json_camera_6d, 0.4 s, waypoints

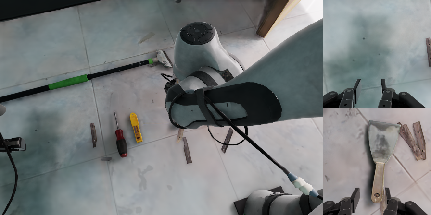R 78 -13 730, 3 38 92, 92 35 -17, 48. L -431 120 610, -1 26 96, 99 -11 4, 38. Camera 755, -1 -39 -92
{"right": {"position": [0.078, -0.013, 0.730], "rotation": [0.388, -0.857, 0.340, 0.921, 0.349, -0.171], "gripper": 0.048}, "left": {"position": [-0.431, 0.120, 0.610], "rotation": [-0.114, -0.959, 0.260, 0.993, -0.108, 0.039], "gripper": 0.038}}

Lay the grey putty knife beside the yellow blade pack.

{"right": {"position": [0.101, -0.018, 0.753], "rotation": [0.472, -0.814, 0.338, 0.881, 0.432, -0.192], "gripper": 0.048}, "left": {"position": [-0.431, 0.120, 0.611], "rotation": [-0.114, -0.959, 0.258, 0.993, -0.108, 0.038], "gripper": 0.038}}
